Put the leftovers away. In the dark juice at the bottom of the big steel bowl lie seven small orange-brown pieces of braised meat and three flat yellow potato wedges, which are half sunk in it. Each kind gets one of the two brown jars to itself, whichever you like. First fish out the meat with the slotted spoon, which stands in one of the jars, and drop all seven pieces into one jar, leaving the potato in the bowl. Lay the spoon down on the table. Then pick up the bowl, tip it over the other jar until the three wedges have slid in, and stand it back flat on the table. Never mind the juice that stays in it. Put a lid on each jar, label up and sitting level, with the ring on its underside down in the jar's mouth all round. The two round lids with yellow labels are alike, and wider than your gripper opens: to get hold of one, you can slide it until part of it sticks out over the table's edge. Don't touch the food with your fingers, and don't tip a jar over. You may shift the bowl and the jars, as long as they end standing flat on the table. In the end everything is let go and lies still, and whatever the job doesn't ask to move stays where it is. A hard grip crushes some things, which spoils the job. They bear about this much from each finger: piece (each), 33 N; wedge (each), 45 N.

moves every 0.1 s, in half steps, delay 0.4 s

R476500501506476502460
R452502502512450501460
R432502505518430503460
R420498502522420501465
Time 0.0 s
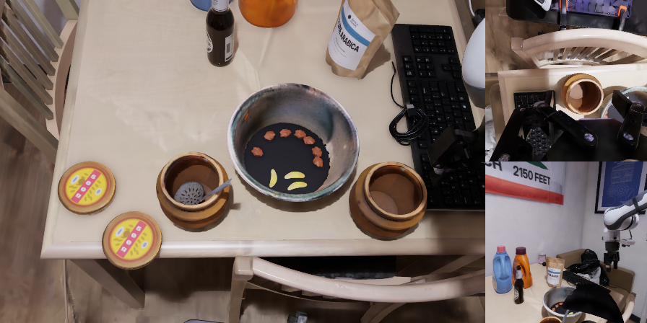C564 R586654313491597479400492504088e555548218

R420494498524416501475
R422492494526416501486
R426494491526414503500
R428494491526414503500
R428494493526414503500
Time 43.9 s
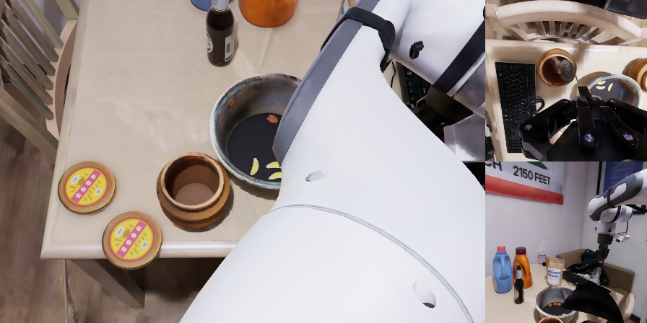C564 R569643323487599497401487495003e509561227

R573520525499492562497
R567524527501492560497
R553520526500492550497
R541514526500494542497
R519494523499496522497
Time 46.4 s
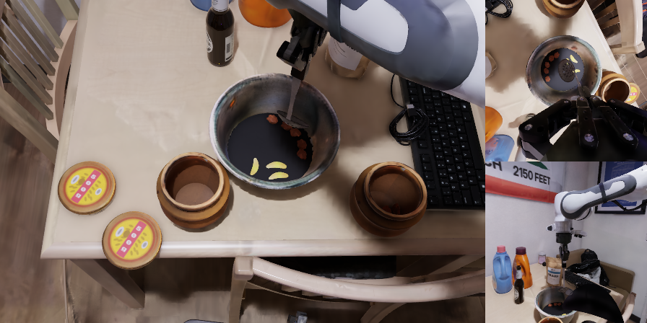C564 R527646355501599488448491415003e561553249

R491506522508490502497
R491502520508492502497
R493500520508492502497
R493502514506494502497
R494502510504496502497
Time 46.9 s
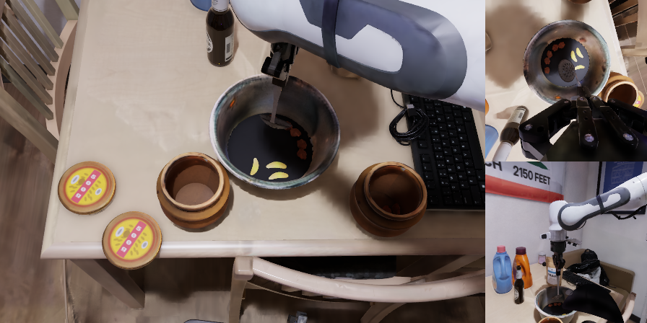C564 R523655358501600491460492409003e567557256

R496504504
R498504502
hold
hold
hold
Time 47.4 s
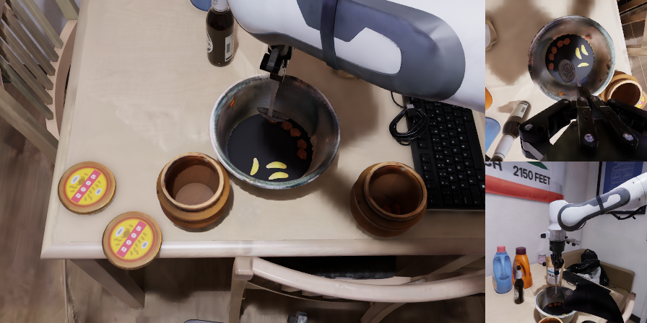C564 R522654360501600494463495407003e567557256

hold
R500502498e496498498
R498512496498498498497e490498502
R496526492496496498497e482500507
R493542488494494496497e472500509
R491552484494492498497e462498510
R489556482492492498497e452496508
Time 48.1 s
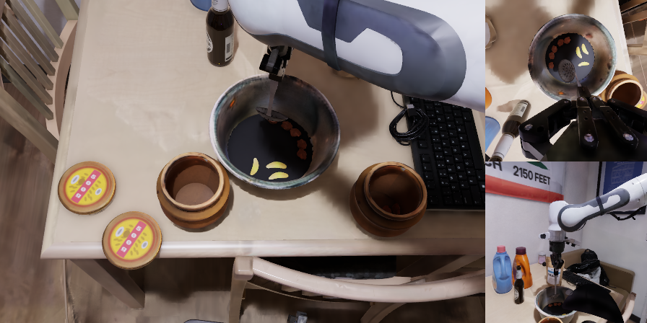C564 R521655360500600494464495407003e567558257

R493554480494492498497e442494503
R499546482496492496497e436490495
R503534482500492494497e431484485
R507522484502492494497e431482475
R509508486504492496497e434480467
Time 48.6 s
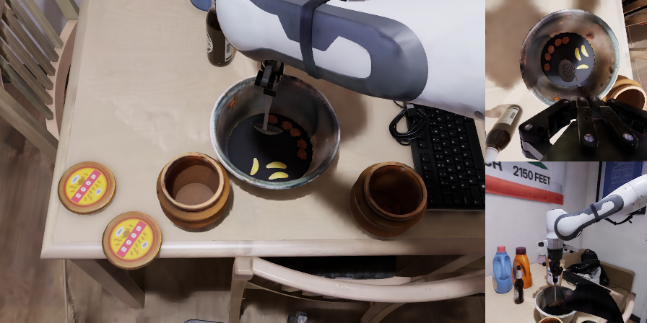C564 R520667359502599490469491405003e562559260

R511496487506494498497e442478461
R512490489508494502497e450478458
R512486491508494504497e460478458
R510480492508496504497e468480457
R506476490508496504497e474482459
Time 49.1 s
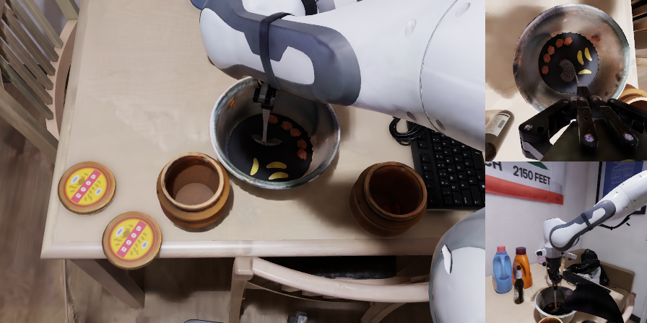C564 R520674359506599491474492404003e552558261

R501476488508498506497e482482461
R497480486506498506497e488484464
R497486484502500506497e493488472
R497492480e497490478
R495498480
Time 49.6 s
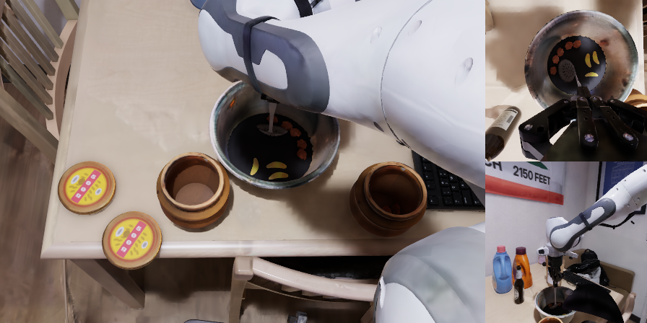C564 R523672362506600498478499402003e545556257

R495500480
R495500480
R493500480
R495498482
R497498488
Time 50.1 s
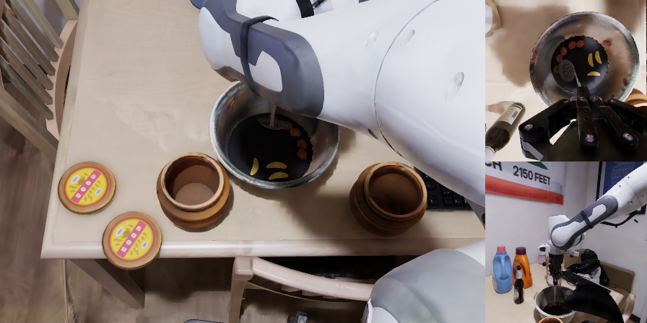C564 R523670362505600500479501402003e544555255

R500498492
hold
hold
hold
hold
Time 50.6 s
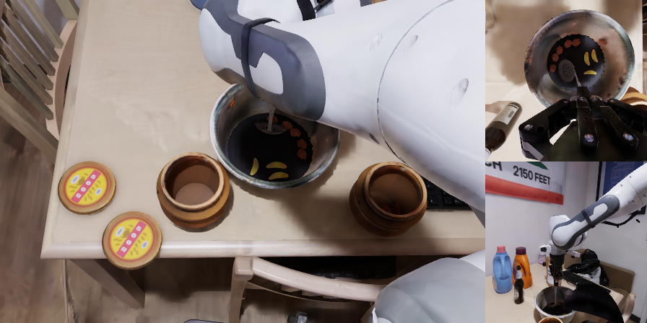C564 R522670360503600499478499402003e544555254

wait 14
R498510504500504500497
R496518506500508500497
R494528506500514500497
R492532506500518500497
R494528506500516500497
R496520506500512500497
R498512510500508500497
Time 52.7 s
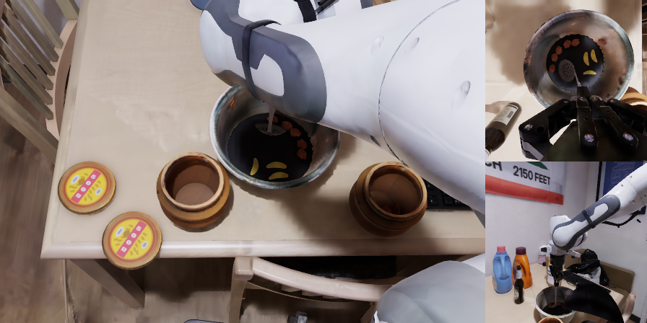C564 R522671360503600499477499403003e544555254

R501504514500506500497
R497502518500514500497
R493502522500524500497
R491502522500522500497
R493502522500516500497
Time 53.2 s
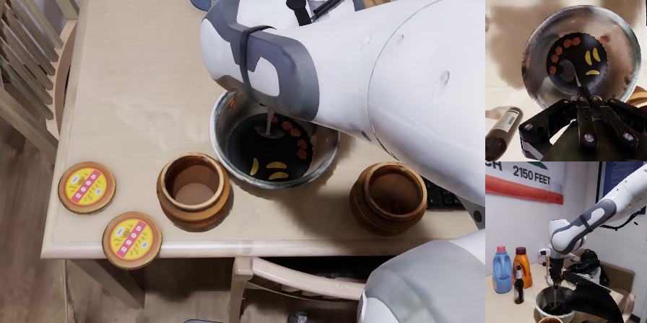C564 R522675361503600499473499404003e543556256

R493502520500510500497
R495502518498508498497
R497500518498506498497
R497500516498506498497
R499500514498506498497
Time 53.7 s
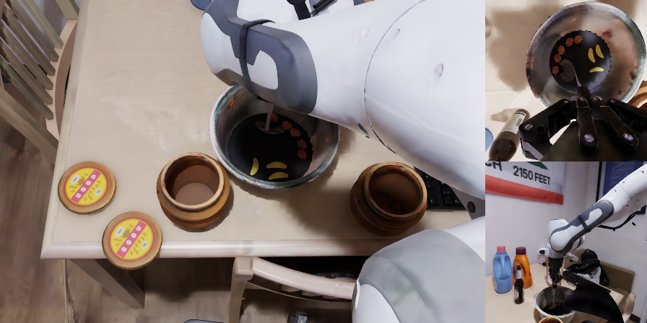C564 R522675364502600499466500406003e543557258

R499500512498506498497
R499500512496506498497
R499500512496506498497
R499498512496506498497
R499498512496506498497
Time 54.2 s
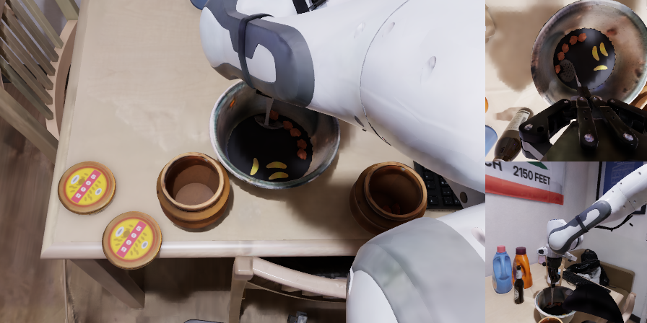C564 R522675366502600500466501406003e543558259

R498498508496506498497
R498498506496506498497
R498498504496506498497
R498498502496506498497
R498498502496506498497
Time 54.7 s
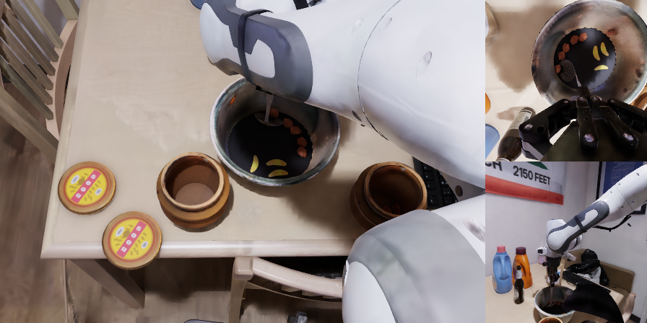C564 R522675368502600500466501406003e543558261

hold
hold
hold
hold
hold
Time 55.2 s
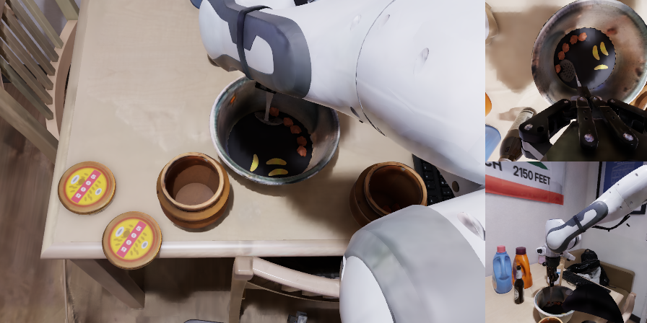C564 R522675368502600499464500407003e542559261

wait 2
R502498504
R502498508
R503494512
R503494516
R503492516
R503492516
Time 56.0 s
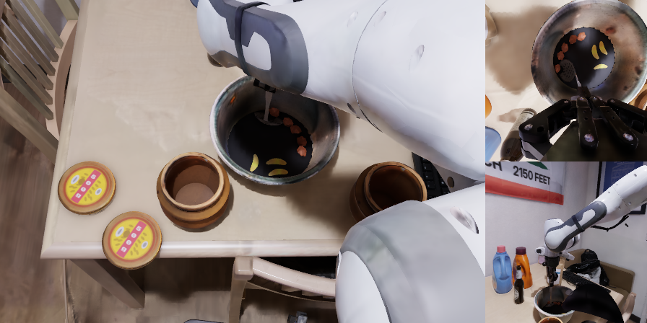C564 R522675369503600498463499407003e542559262

R505490514502490500497
R509490512502480500497
R513488511502474500497
R517486511502470500497
R520486503504468500497
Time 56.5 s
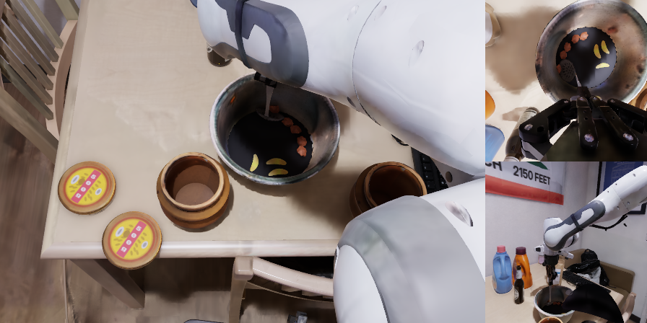C564 R522673371503600498463499407003e542560263

R522484497508464498497
R521484487514464497497
R519482477520464497497
R514484461528474497497
R510484448534482496497
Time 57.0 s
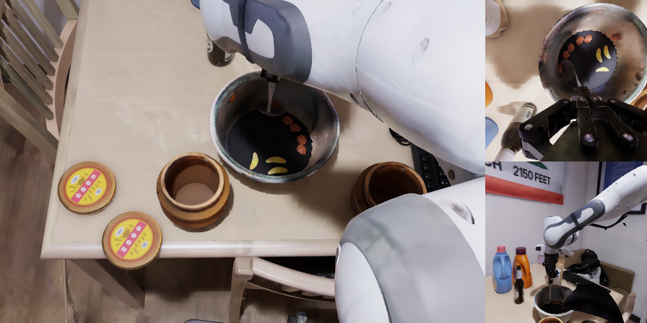C564 R523672372503600499475500403003e542560262

R503486434538488496497
R499486424540492498497
R494486416542494498497
R494486410542496498497
R494482406542496498497
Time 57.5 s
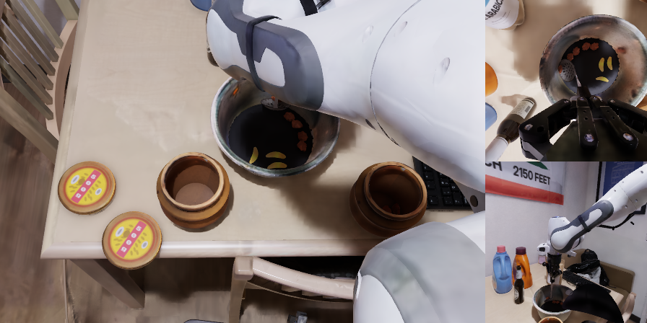C564 R525671370506599513490513401003e544556255

R492476404540496500497
R490460402536496502497
R492448402534498502497
R493430400528498503497
R493418398524498503497
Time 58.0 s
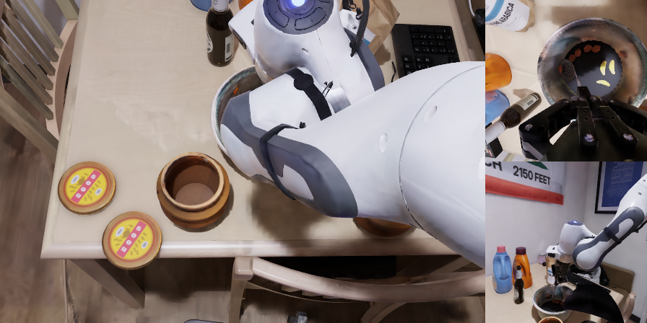C564 R525671362509594534492534406003e546551243

R494434420518496501497
R499456440512496501497
R504480458508496500497
R505494470
R503500476
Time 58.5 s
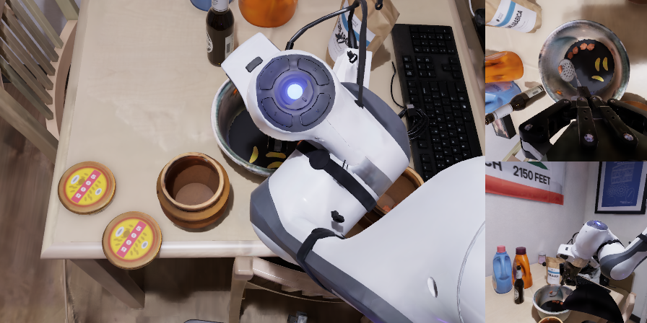C564 R523661348509586549492550414003e550548225

R501500480
R499496484
R497494488
R498494494
R500496498
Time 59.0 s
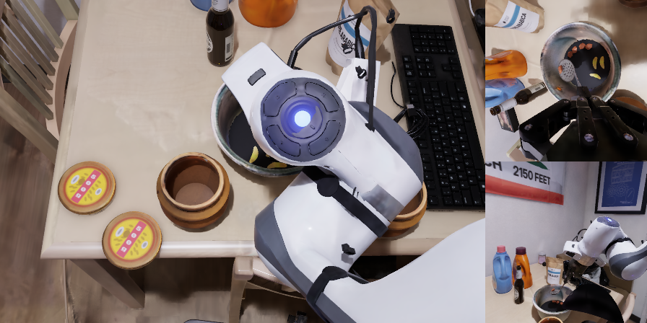C564 R523659344509586551493552415003e552548217

hold
hold
R498502504
R498502504
R498502504
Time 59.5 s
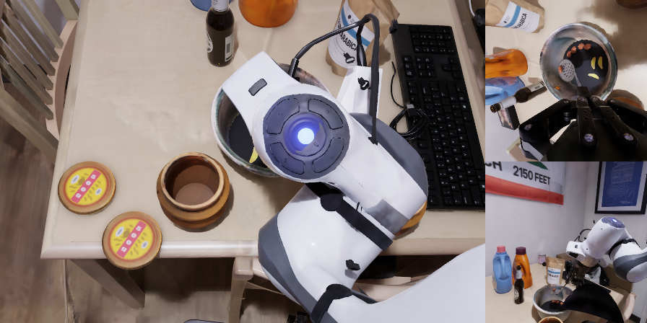C564 R523658342508585553494553416003e552548215

R498502504
R498502504
R498502504
R498502504
R498502504
R498502504
R498502504
R498502504
R498502504
R498500504
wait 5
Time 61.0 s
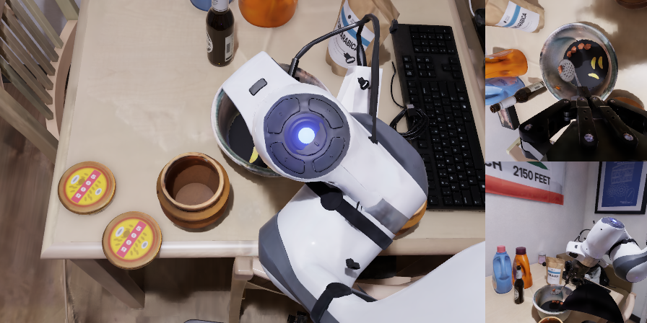C564 R523658343508585553494553415003e551548215

R503482478500524500497
R508466456498548500497
R515454441498568498497
R521440433498578498497
R531444435498582500497
R539452438498584500497
R548468448496584502497
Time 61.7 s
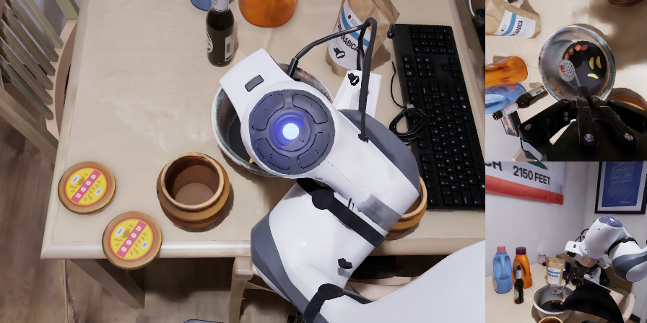C564 R523657340516586549479552417003e551548213

R554480454494584502497
R562486463492584506497
R567490469490584508497
R573494475489584515497
R579496476489582517497
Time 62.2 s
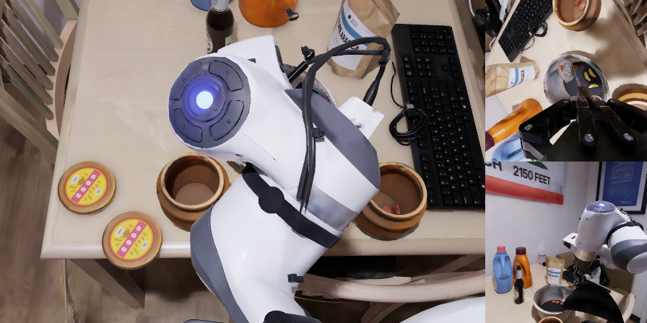C564 R528649331537586535440550438003e548549206

R581496480487572523497
R583492482485562529497
R581488484486546537497
R577484484486532545497
R571482485486516551497
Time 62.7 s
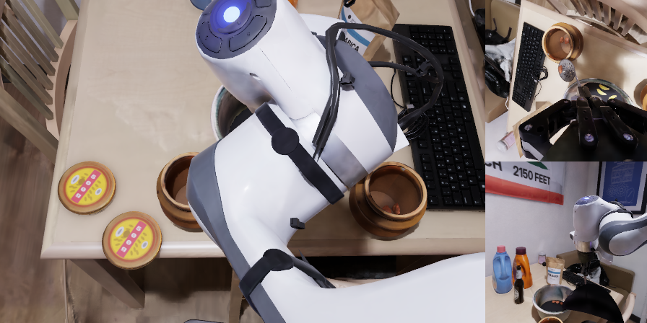C564 R541648328541590514415544471003e547549208

R567480485488504555497
R563482485491498556497
R561482485491496558497
R561486487493494558497
R560490493493494558497
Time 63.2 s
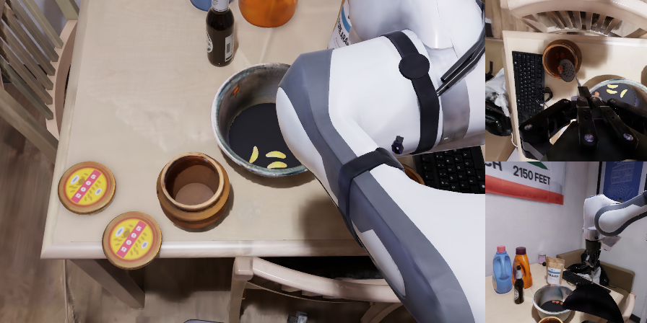C564 R558646328516599500402516494003e550548211

R560498497493492560497
R560502501493492560497
R562508505493492560497
R562512509495492560497
R561516513495492560497
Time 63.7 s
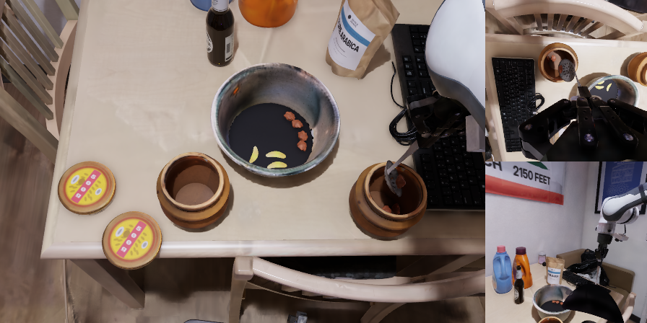C564 R572644326482598498402482495003e556548215

R559520515497492558497
R549518516498492550497
R539516516498492544497
R515498515499492528497
R497478514503492514497
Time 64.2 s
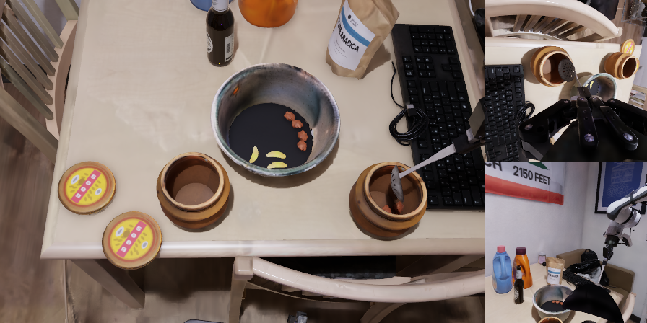C564 R586647325449586495414449496003e561549230

R467452516504492496497
R443428515507494486497
R409420524507492474497
R383420533508492464497
R354438551508490462497
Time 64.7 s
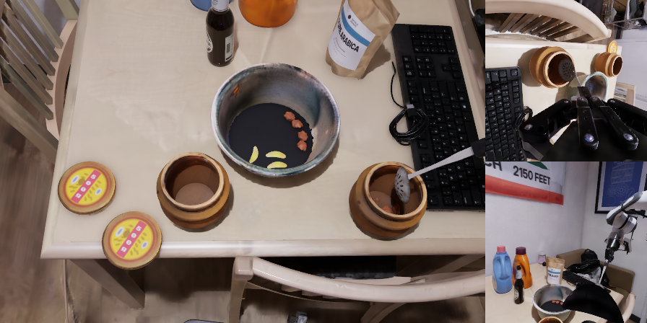C564 R592650328438578493422438496003e564552243

R339458561508488462497
R333482570506486464497
R339500575506486464497
R346514581506484466497
R354520587505484468497
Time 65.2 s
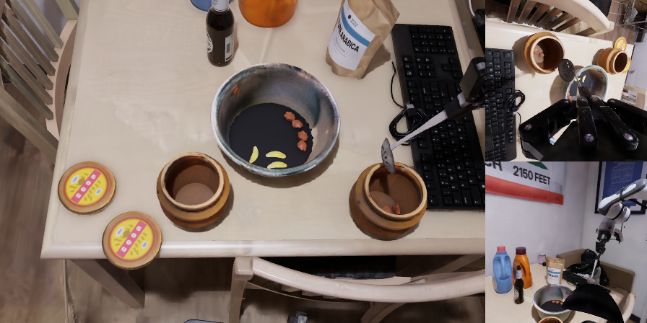C564 R573638339457590492411457489003e559549236

R362530592505486470497
R366538598505486472497
R382552593503486474497
R396560585503486476497
R425572567501488482497
